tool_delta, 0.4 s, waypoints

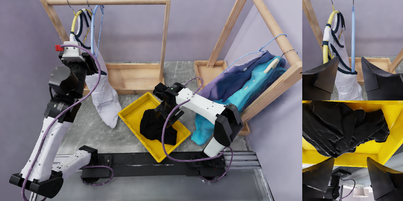R 75 819 365, 0 100 2, 71 2 -71, 73. L -261 475 493, -3 -11 99, 100 0 3, 50. Camera 952, 1 86 52, 100 -1 0

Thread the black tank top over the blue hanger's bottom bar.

R498505495497498501499 L505500501500502500499
